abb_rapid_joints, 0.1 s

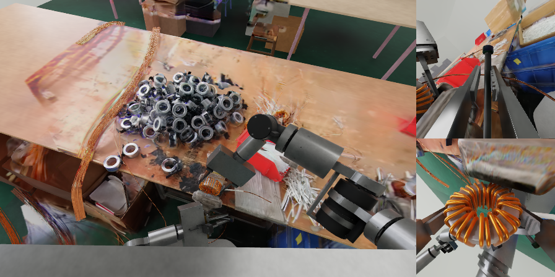R joints 149 -105 25 38 86 -74 -130, 367 -33 152, -32 56 -76, -27 -82 -50, 73. L joints -78 -99 156 -63 10 -14 42, 273 -84 111, 33 -93 -16, -78 -18 -60, 13. Torso joints 10. Base. Camera 80 -2 809, 60 -3 -80, 1 -100 4
T_ROB_R: MoveAbsJ [149.0,-104.6,25.4,38.0,86.0,-74.0,-129.6], vmax, fine, tool0;
T_ROB_R: g_MoveTo 73.4;
T_ROB_L: MoveAbsJ [-78.5,-98.6,155.9,-62.6,9.8,-14.4,42.3], vmax, fine, tool0;
T_ROB_L: g_MoveTo 13.2;
Set_torso [10.4];
Set_base [0.0,0.0,0.0];

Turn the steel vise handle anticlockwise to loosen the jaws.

T_ROB_R: g_MoveTo 32.1;
T_ROB_L: MoveAbsJ [-80.1,-96.0,157.9,-62.7,5.9,-19.5,36.0], vmax, fine, tool0;
T_ROB_L: g_MoveTo 11.9;
